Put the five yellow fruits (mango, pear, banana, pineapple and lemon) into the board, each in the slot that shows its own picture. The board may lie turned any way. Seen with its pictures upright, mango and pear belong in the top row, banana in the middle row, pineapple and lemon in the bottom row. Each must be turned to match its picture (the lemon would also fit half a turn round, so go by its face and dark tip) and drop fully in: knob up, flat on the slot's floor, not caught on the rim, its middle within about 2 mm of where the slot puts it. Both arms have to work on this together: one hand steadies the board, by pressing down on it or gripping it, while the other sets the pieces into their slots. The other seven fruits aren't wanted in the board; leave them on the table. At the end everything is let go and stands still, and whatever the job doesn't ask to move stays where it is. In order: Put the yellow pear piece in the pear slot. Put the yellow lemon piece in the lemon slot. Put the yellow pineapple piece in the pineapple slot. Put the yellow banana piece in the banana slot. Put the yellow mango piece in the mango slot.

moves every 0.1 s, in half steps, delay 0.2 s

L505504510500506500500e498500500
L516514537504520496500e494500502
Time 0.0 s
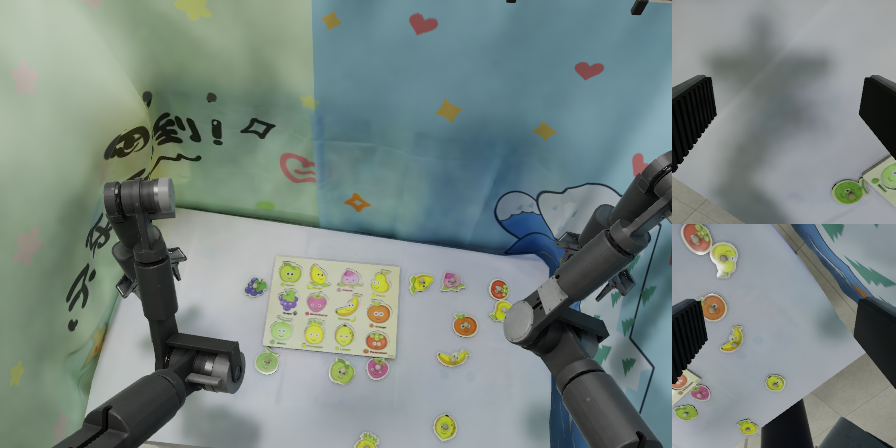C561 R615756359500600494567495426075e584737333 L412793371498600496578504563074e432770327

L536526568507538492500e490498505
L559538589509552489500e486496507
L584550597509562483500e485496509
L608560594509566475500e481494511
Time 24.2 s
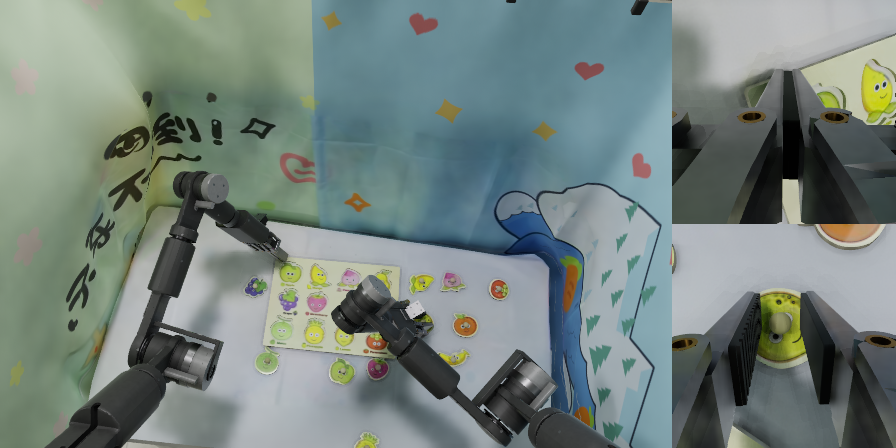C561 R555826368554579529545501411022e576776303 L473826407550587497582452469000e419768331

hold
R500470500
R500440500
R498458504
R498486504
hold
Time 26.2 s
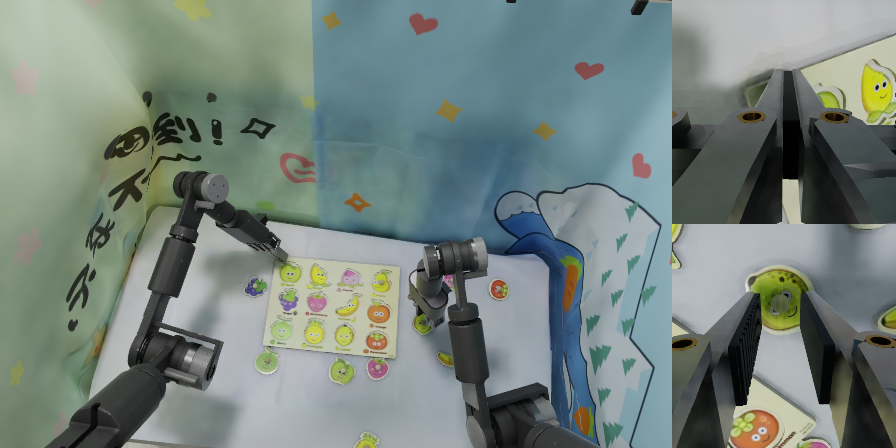C561 R555820367509599507556501417022e572779299 L473826407550587497582452469000e419768331

hold
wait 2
R498516500e497506490
R498546500500502500500e491514477
R498554498e490514473
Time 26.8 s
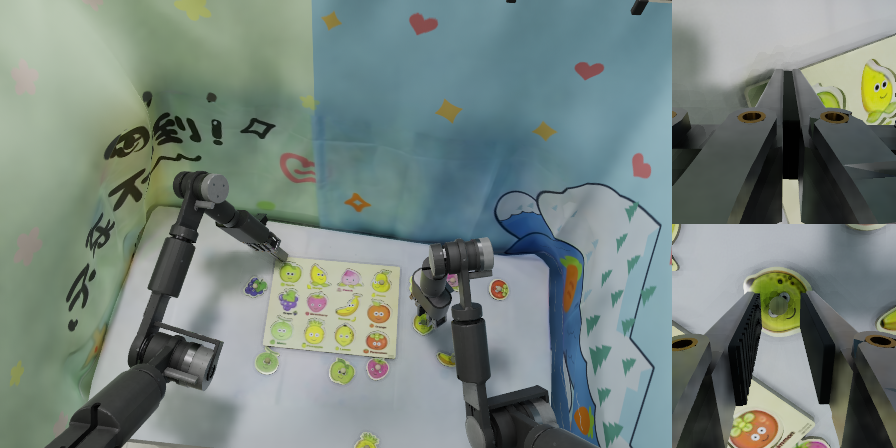C561 R554821367508599507556501417022e571779298 L473826407550587497582452469000e419768331

R498530494e495508484
R500508496
hold
hold
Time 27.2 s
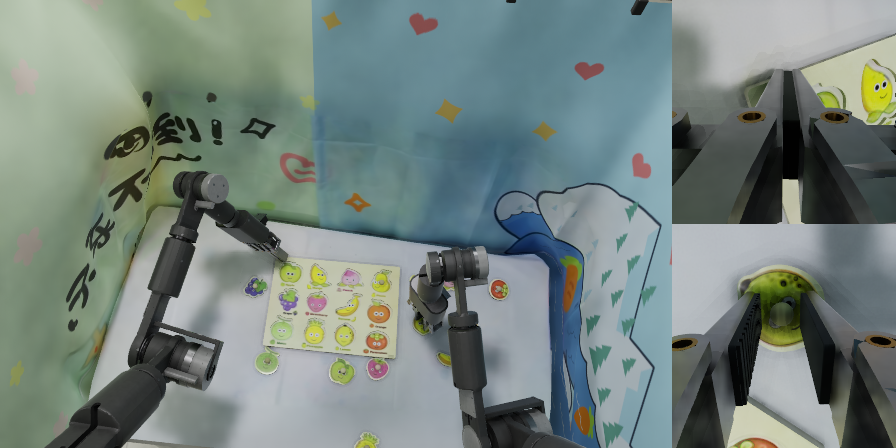C561 R554827367508599507555501417022e570781295 L473826407550587497582452469000e419768331

hold
R500500500500500500486
R500500500500500500486
R500500500500500500490
hold
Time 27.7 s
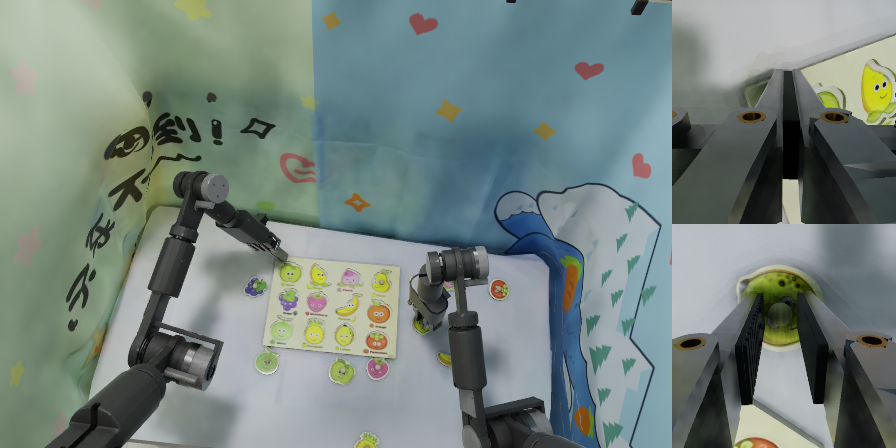C561 R554827367508599507555501417011e570781295 L473826407550587497582452469000e419768331

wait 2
R500470500
R500440500
R498456504e516488527
R498484504e519498515
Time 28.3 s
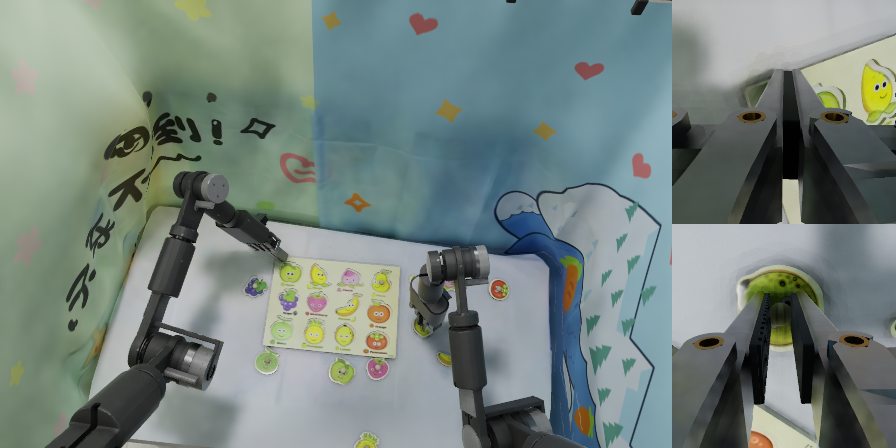C561 R554823366508600505556500417011e570780296 L473826407550587497582452469000e419768331

R506498504
hold
hold
hold
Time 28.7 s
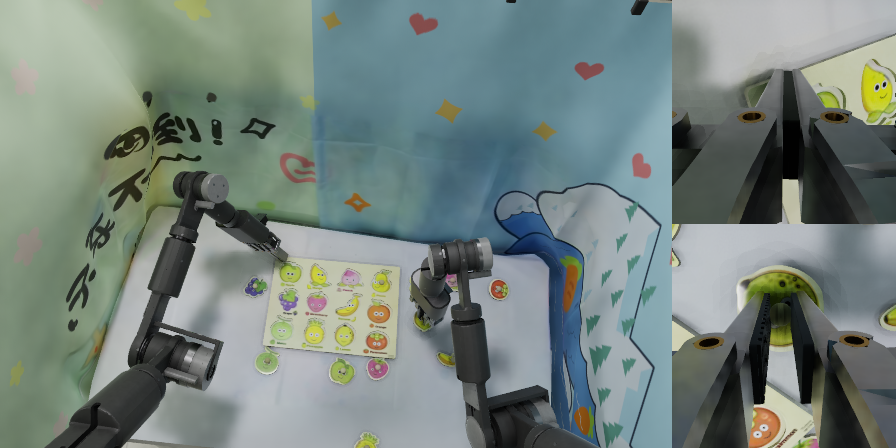C561 R554820367508599507556501417011e572778299 L473826407550587497582452469000e419768331

R488498503e500498504
R455490513504496504500e499488514
R415480521508490507500e499478524
R385474519508488507500e500466538
R370474508506488506500e503454548
R371480492504490504500e503448552
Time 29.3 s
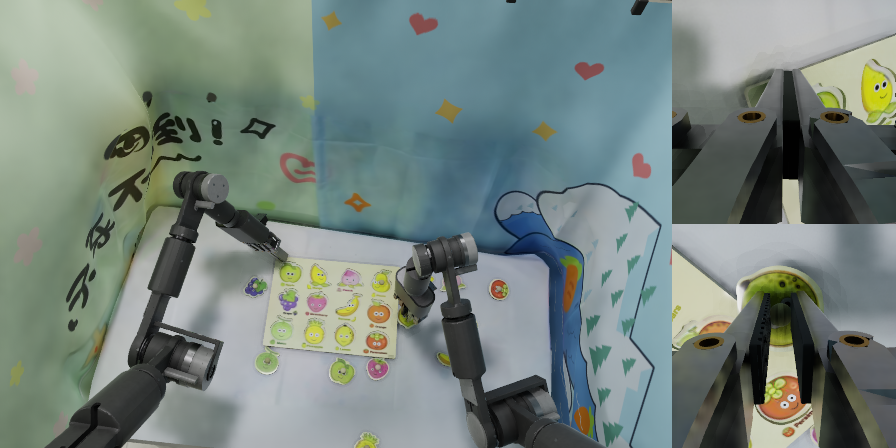C561 R538818369503599510559507420011e572774303 L473826407550587497582452469000e419768331

R389492479502494500500e503442552
R414504471498500496500e505440552
R446514471496506492500e505438548
R475518478495510490500e507442542
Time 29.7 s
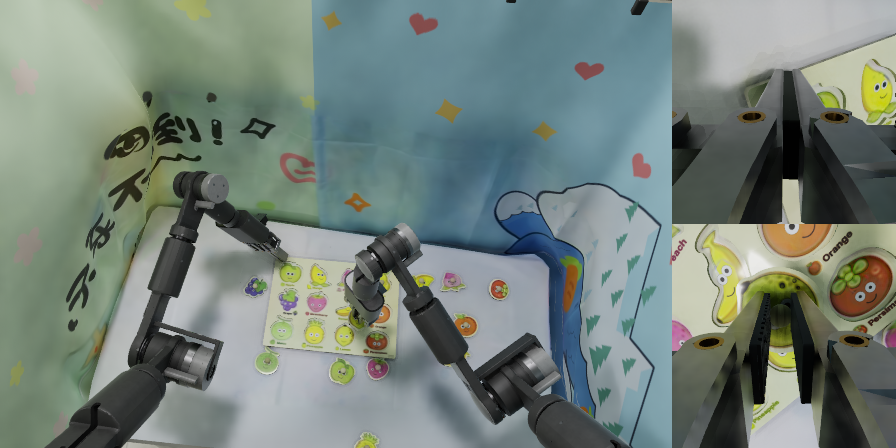C561 R513817364500600510561508421011e573764313 L473826407550587497582452469000e419768331

R493518484497512490500e506448536
R504514494499512490500e506460526
R508508500500508494500e501474516
Re500490506
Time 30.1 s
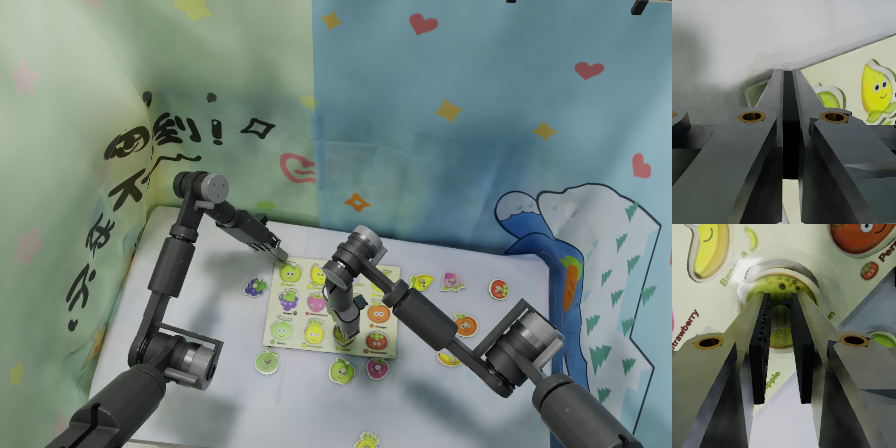C561 R509821360507600506554501416011e574755320 L473826407550587497582452469000e419768331

hold
hold
hold
hold
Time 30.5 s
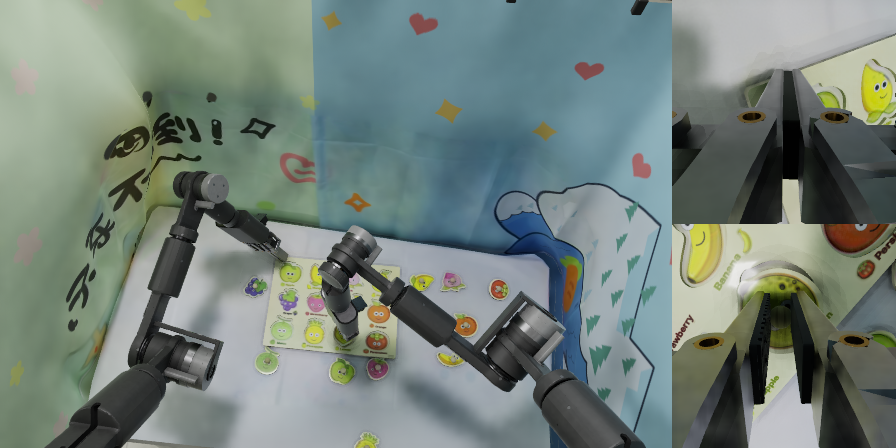C561 R509821359507600506553501415011e574753321 L473826407550587497582452469000e419768331

R502508502e498504496
R504522504e498514492
R504526502e497516490
R504516498e498510494
R500504498
hold
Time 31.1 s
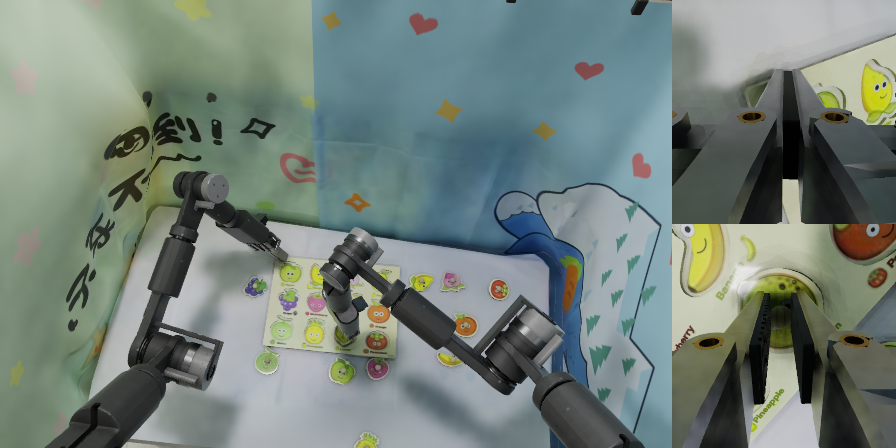C561 R510824360507600506552502415011e574755320 L473826407550587497582452469000e419768331

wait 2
R500506498e498502498
R498514496e498508494
R498514494e496510492
R498508496e498506494
hold
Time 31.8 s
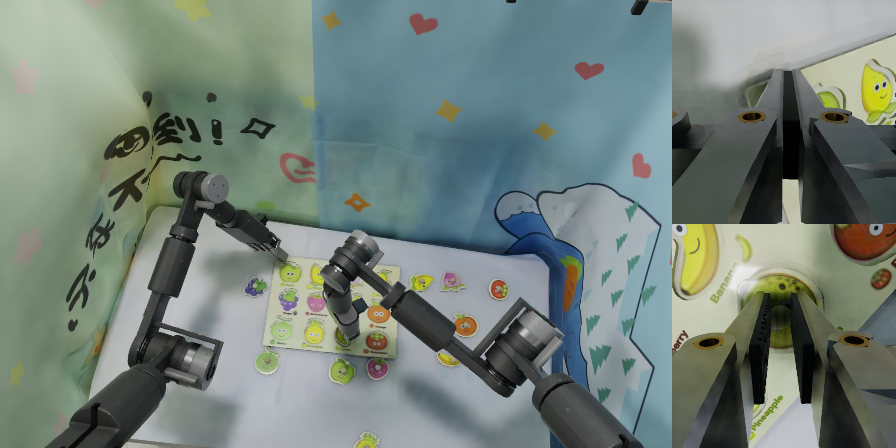C561 R510826360507600507552502415011e574756319 L473826407550587497582452469000e419768331

hold
hold
hold
R500500498500502500513
R500500500500502500513
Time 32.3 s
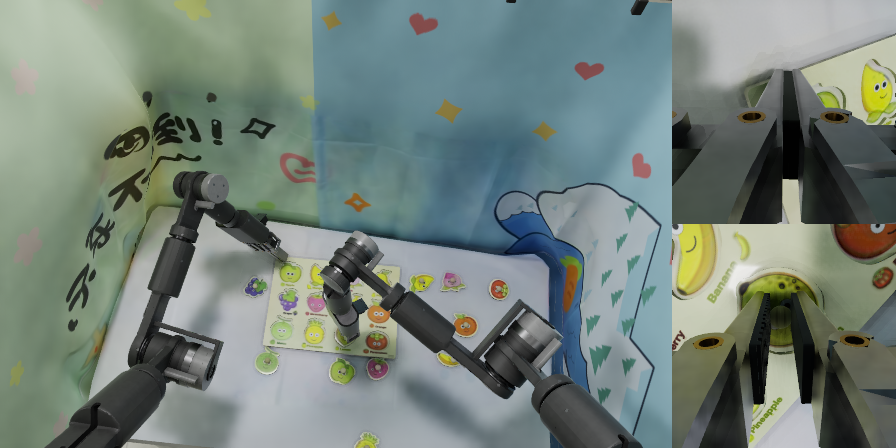C561 R510826360507600507552502415011e574756319 L473826407550587497582452469000e419768331

R500502500500500500510
hold
hold
hold
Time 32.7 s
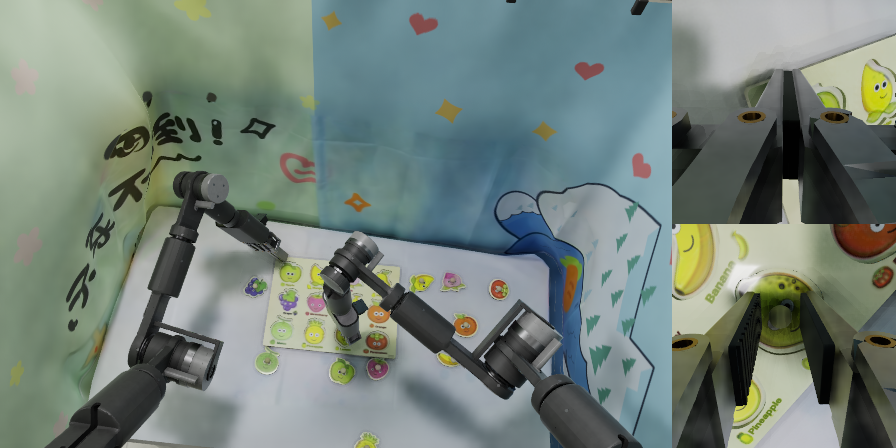C561 R510826360507600506552502414022e574756319 L473826407550587497582452469000e419768331

hold
R500470500
R500440500
R498456502
R498486502
hold
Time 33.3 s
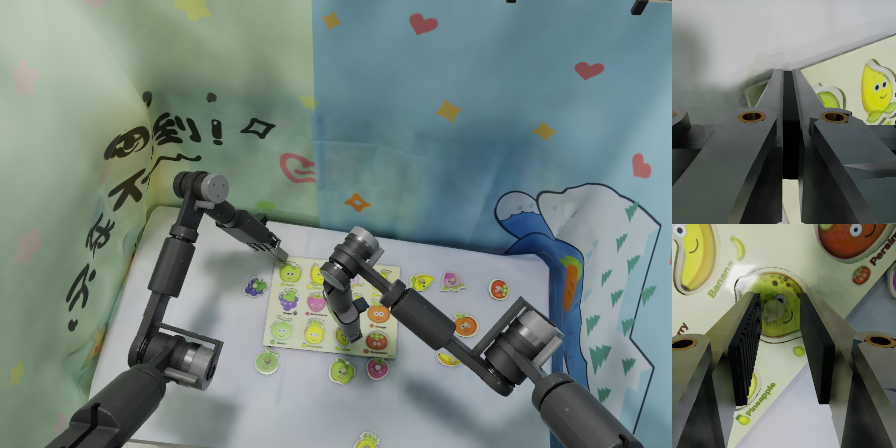C561 R510819360508599507552502415022e574754320 L473826407550587497582452469000e419768331

hold
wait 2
R500500494500496500500e500502498
R497500476498484500500e506512494
R497502450496466500500e513526487
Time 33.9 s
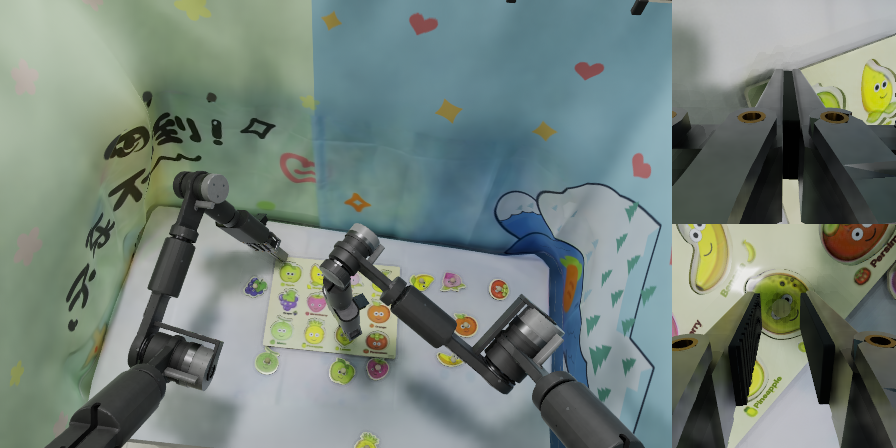C561 R510819360507599507552502415022e574755320 L473826407550587497582452469000e419768331

R499506424496452500500e521542481
R504508402496442502500e528552474
R509508383494432502500e532558470
R518508371494426502500e532558464
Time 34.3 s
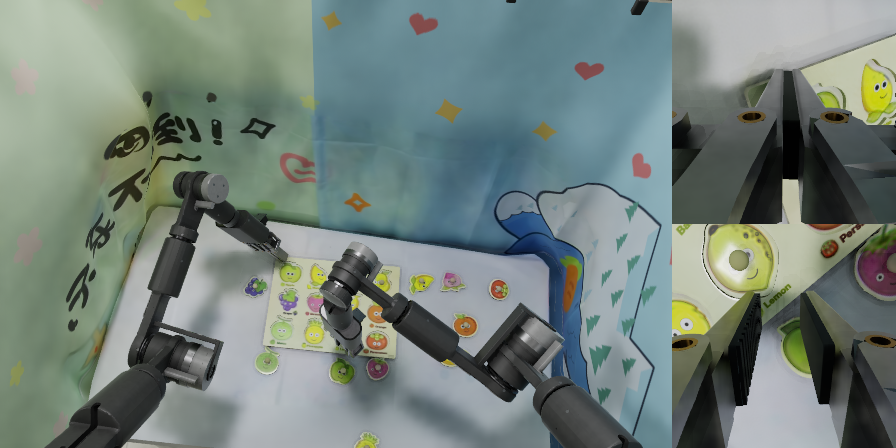C561 R509819345505600506578500438022e577761316 L473826407550587497582452469000e419768331

R524506364494426502500e532558460
R532504366494428502500e530554460
R534500374496434502500e528548460
R535500392496444502500e526540464
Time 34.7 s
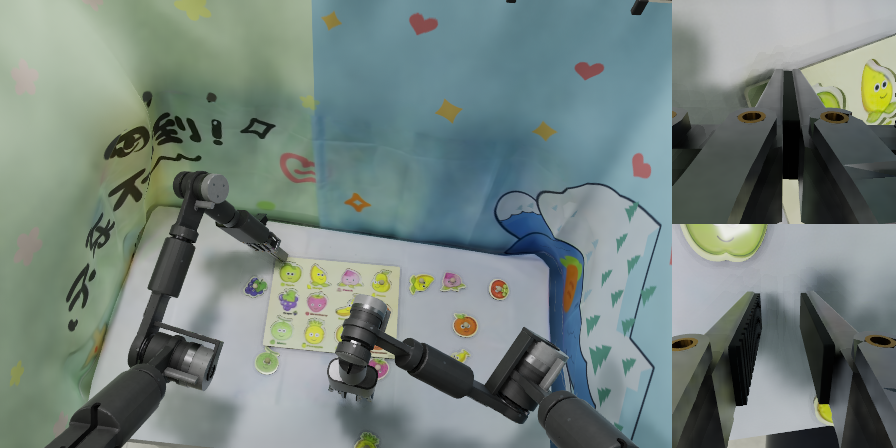C561 R514819317501600504599500488022e583772310 L473826407550587497582452469000e419768331

R529498418496456502500e520530473
R519500451498476502500e513518483
R507500482500492502500e508508494
hold
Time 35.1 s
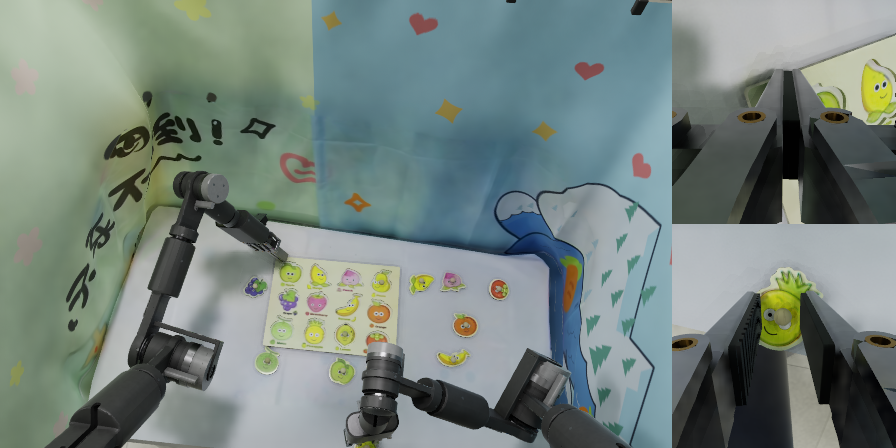C561 R520819300499600502598501520022e587778304 L473826407550587497582452469000e419768331

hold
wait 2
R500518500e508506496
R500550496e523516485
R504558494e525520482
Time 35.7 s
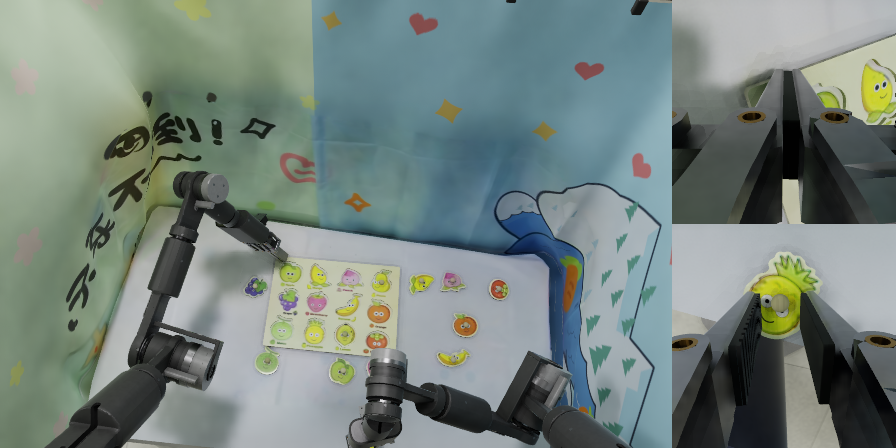C561 R520820300498600502598502521022e588780303 L473826407550587497582452469000e419768331

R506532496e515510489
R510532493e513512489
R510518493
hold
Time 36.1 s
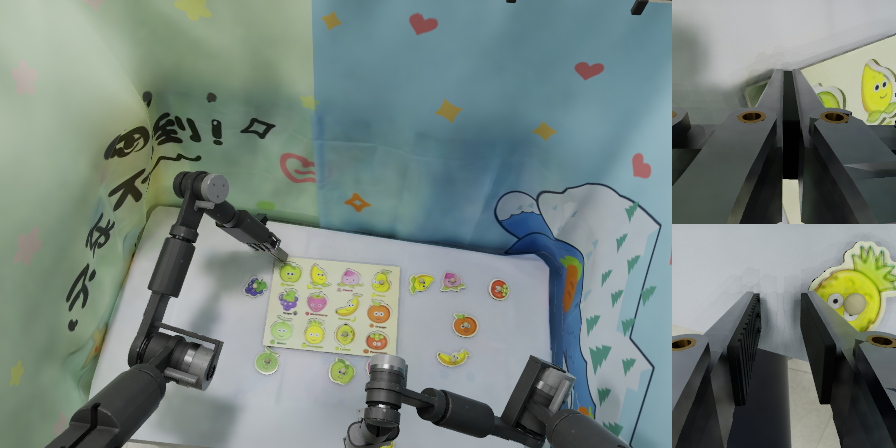C561 R520828298498600502598501521022e591781302 L473826407550587497582452469000e419768331

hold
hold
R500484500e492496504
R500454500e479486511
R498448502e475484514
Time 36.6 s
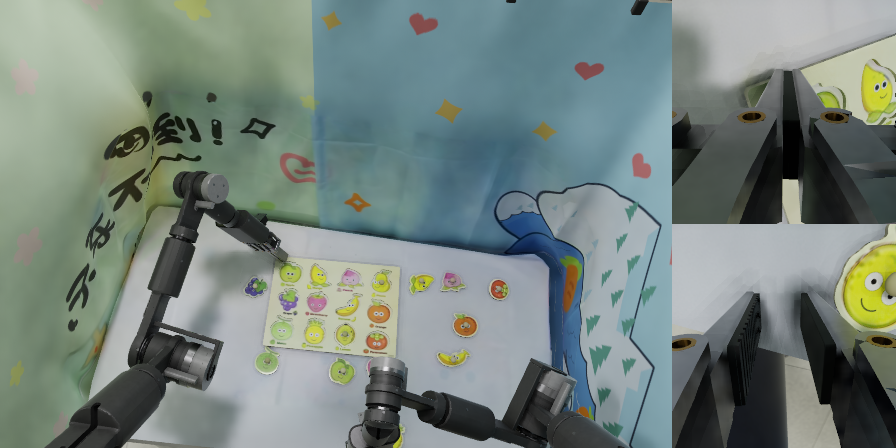C561 R521827298499600501598501521022e591782301 L473826407550587497582452469000e419768331

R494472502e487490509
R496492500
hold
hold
